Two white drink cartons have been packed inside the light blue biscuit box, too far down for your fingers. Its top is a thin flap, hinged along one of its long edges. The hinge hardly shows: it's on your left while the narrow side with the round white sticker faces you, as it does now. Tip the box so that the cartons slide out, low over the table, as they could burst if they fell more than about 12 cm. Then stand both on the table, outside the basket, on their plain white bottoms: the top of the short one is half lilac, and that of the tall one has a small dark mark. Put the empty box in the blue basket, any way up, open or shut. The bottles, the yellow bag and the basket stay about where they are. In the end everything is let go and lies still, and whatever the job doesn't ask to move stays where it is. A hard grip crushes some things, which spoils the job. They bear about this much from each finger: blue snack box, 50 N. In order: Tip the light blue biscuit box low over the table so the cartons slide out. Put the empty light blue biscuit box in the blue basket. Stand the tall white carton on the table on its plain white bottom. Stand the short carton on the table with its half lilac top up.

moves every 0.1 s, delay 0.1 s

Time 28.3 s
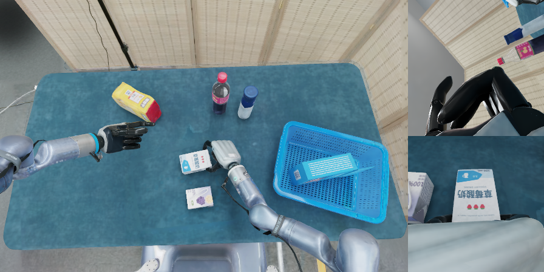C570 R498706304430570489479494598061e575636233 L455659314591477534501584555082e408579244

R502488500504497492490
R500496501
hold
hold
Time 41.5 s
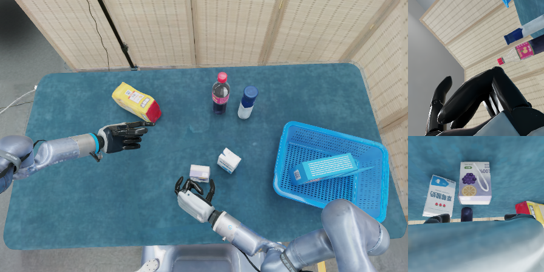C570 R490685280506571570400500509084e569618248 L455659314591477534501584555083e408579244

hold
hold
hold
hold
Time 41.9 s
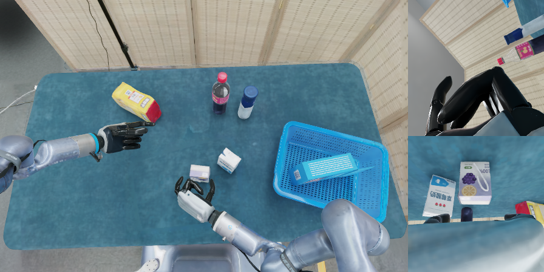C570 R490685280506571570400500509084e569618248 L455659314591477534501584555083e408579244

done
